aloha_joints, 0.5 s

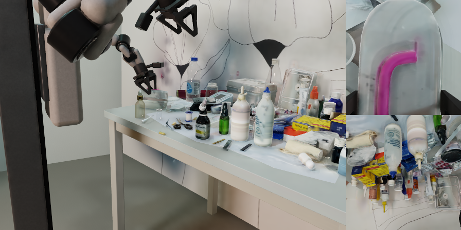R joints 51 82 115 -136 24 -66 -92, 281 -253 369, 57 1 -82, 2 100 3, 89. L joints -12 79 -22 -109 37 29 -40, 438 331 78, 30 -41 -86, -74 -67 5, 61. Camera -205 -1116 401, 45 85 -27, 89 -46 1
[-0.207, 1.377, -0.382, -1.904, 0.639, 0.512, -0.700, 0.68, 0.882, 1.423, 2.007, -2.370, 0.427, -1.155, -1.605, 0.99]

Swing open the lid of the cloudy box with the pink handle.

[-0.391, 1.071, -0.364, -1.488, 0.447, 0.653, -1.283, 0.62, 0.882, 1.423, 2.007, -2.370, 0.427, -1.155, -1.605, 0.99]
